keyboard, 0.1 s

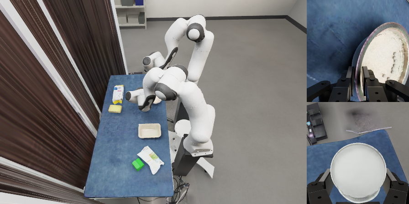R -15 978 1156, 13 82 55, 97 0 -22, 59. L -32 1074 854, 49 75 44, 56 -66 51, 11. Camera 1116, 0 78 62, 100 1 0

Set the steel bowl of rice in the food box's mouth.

R> x1 L> r3 x11
